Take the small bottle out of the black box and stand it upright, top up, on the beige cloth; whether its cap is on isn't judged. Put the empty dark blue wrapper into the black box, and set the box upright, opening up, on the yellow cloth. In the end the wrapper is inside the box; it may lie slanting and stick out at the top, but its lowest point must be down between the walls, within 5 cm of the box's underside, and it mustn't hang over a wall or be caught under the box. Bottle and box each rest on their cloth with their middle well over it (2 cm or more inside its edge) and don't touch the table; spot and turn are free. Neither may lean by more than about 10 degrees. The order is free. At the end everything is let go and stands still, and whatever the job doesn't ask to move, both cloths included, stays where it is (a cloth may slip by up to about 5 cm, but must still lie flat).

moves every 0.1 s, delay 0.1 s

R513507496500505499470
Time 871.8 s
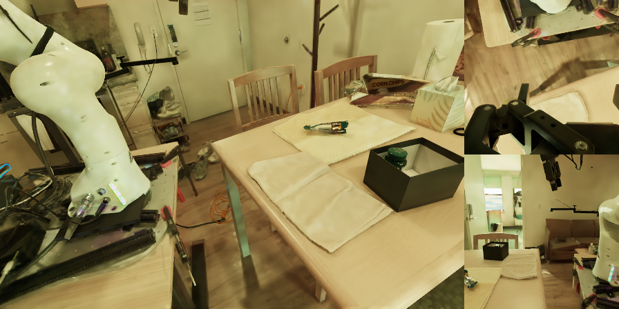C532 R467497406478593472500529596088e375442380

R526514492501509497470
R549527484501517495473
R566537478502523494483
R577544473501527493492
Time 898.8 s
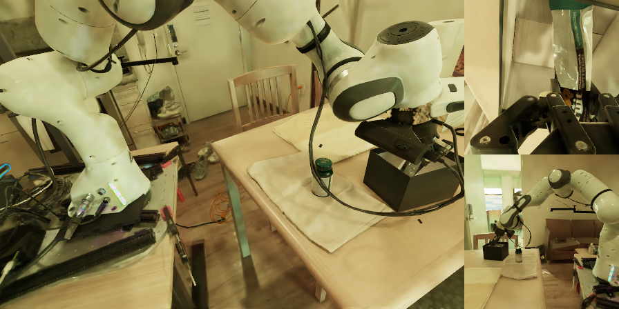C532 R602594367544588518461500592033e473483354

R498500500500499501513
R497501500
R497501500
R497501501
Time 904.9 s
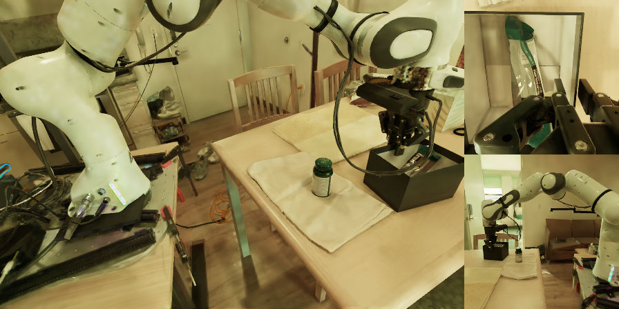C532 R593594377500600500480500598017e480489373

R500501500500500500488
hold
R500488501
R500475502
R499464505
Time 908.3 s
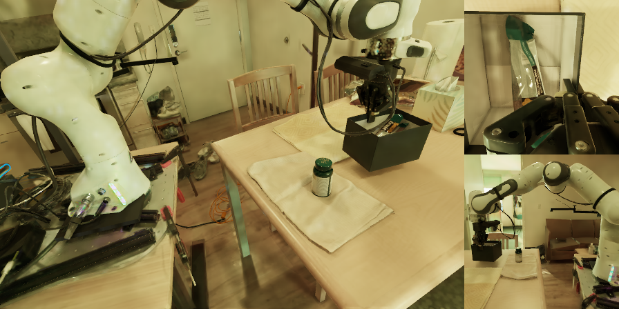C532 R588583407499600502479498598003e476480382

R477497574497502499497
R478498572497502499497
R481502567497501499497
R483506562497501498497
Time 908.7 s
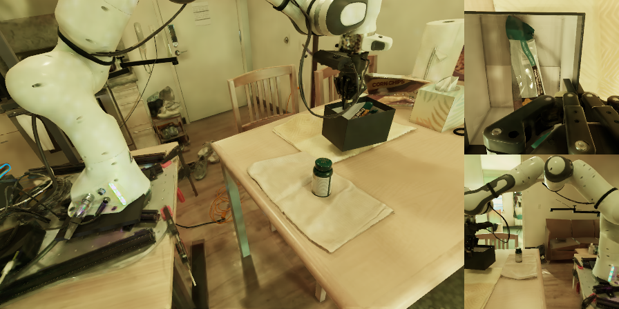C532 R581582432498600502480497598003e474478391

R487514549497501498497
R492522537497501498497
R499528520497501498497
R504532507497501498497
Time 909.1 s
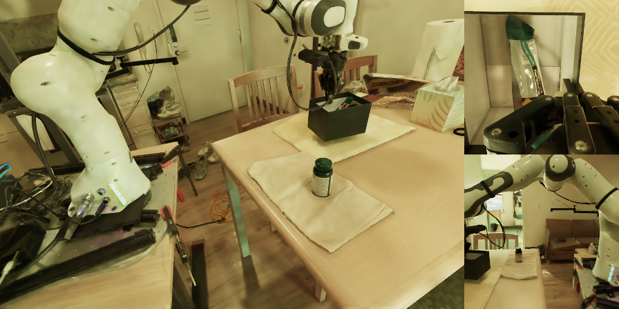C532 R574584449498600502480497598003e473479398

R507525498497501498497
R509517496497501497497
R510509496497501497497
R510504496497501497497
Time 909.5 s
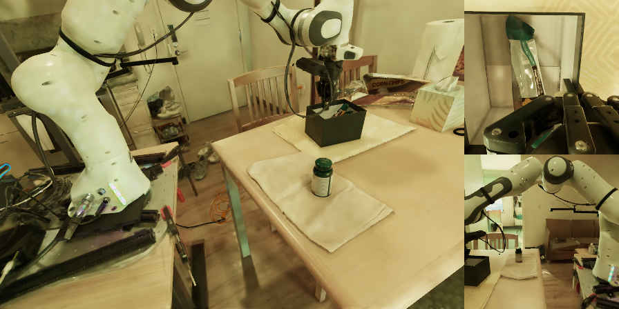C532 R573590451497600502480497598003e474482399

R509503496497501497497
R509503496497501497497
R508504497498500498497
R506504499
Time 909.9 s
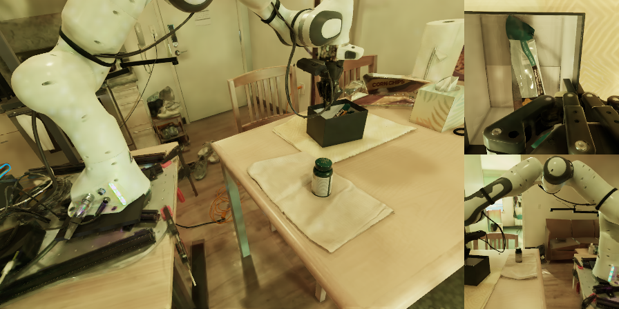C532 R575590450499600501481499598003e474482400

R504503501
R502502502
hold
hold
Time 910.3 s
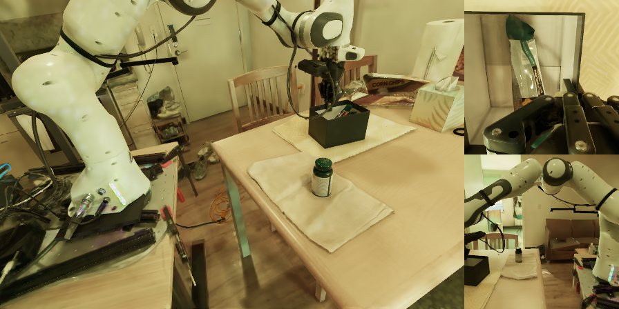C532 R576591450500600500480500598003e475483400

hold
R499499499
R499499498
R498499499
R498499499
R498499499
R498499499
R498499499
R498499499500500500527
R498499499500500500527
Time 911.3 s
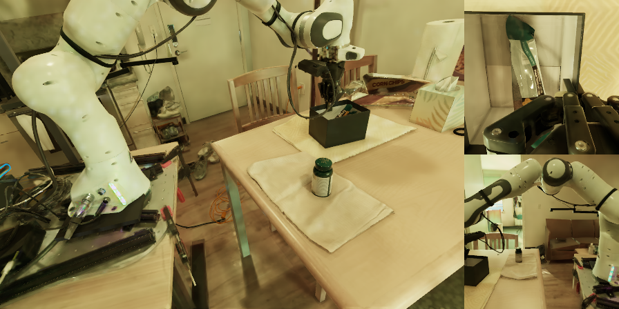C532 R576591450500600500480500598004e475484400

R498499499500500500525
R498499499500500500516
R498485499500500500507
R498472499
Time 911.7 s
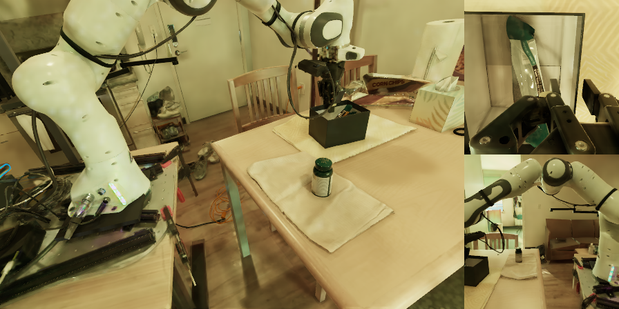C532 R576591450500600500480500598030e475483400

R498452499
R495437499
R493437499500500502540
R492443501501500503540
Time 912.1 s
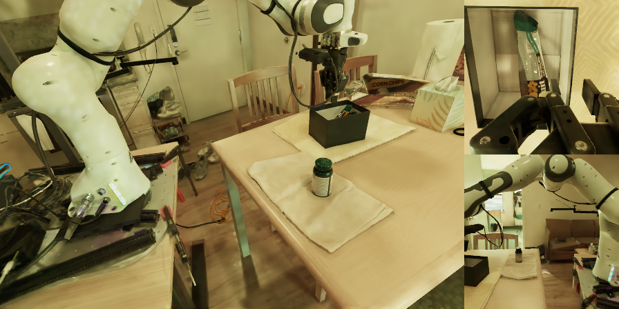C532 R578579449503600499480501598032e472479400

R492465502501500503540
R493484503502500504540
R493498504502500504537
R494503504502500504528
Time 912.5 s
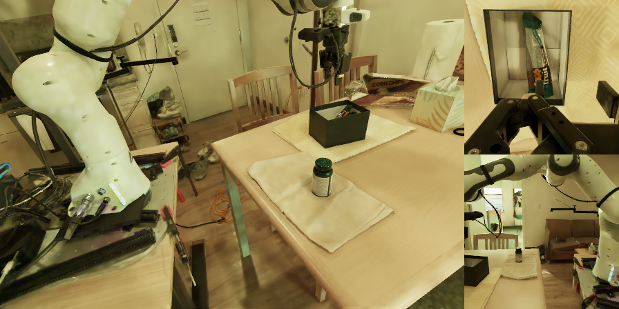C532 R577566449503600498481503598064e469473399

R495504505503500503519
R495503505503500503511
R496503504502500503500
R498503503
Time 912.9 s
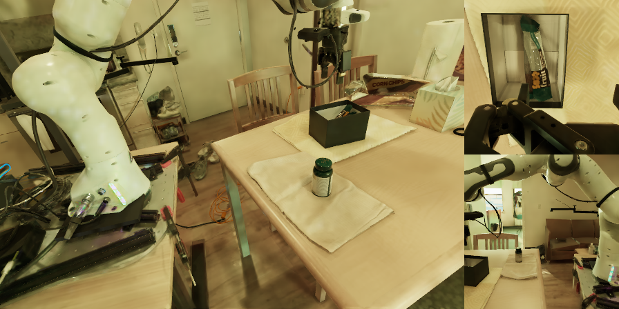C532 R576567449501600499481501598088e469473399

R500502502
R502501502
R503500501
R503499500
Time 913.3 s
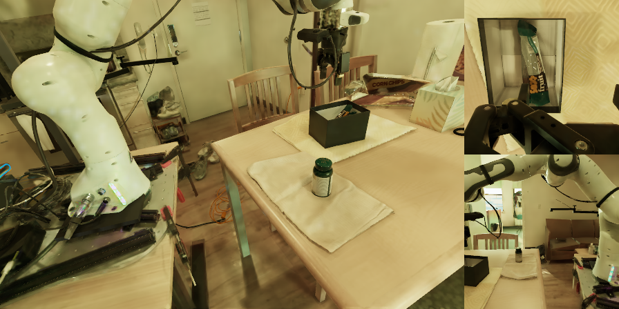C532 R575567450500600500481500598088e470474399

R502499500
hold
hold
hold
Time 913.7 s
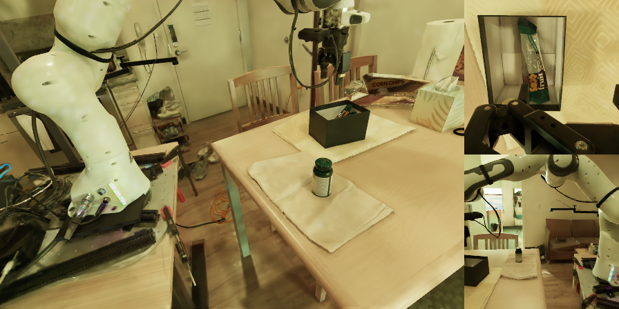C532 R576567450500600500481500598088e470475399

hold
hold
hold
hold
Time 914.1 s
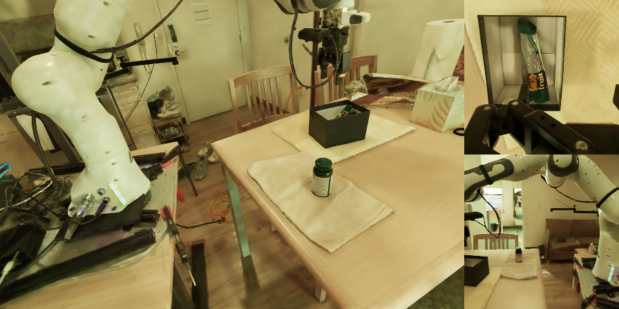C532 R576567450500600500481500598088e470475399

hold
hold
hold
hold
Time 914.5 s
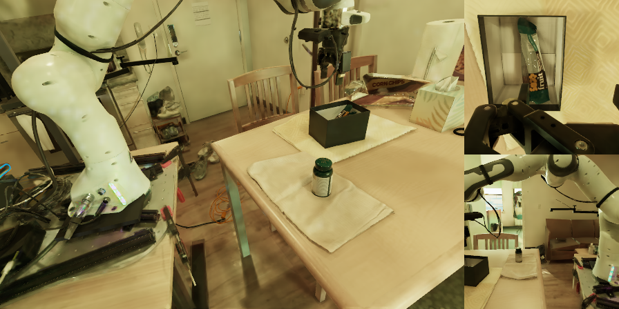C532 R576567450500600500481500598088e470475399

hold
hold
hold
hold
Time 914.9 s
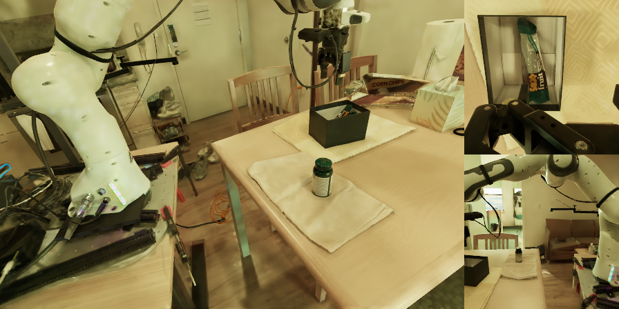C532 R576567450500600500481500598088e470475399

done
